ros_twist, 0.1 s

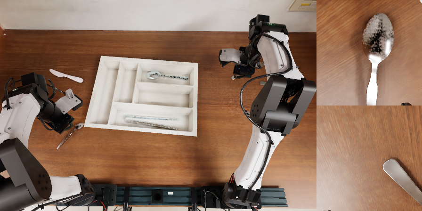R 470 -316 100, 11 -2 -99, 96 -24 11, 54. L 243 350 86, 4 2 -100, -59 -80 -4, 50. Camera 15 2 801, 39 1 -92, 1 -100 0

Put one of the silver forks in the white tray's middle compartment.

right_twist: {linear: {x: -0.020, y: -0.143, z: -0.017}, angular: {x: -0.04, y: 0.03, z: -0.05}}
right_gripper: {position: 0.055}
left_twist: {linear: {x: -0.017, y: 0.004, z: -0.026}, angular: {x: -0.03, y: 0.04, z: -0.05}}
left_gripper: {position: 0.051}
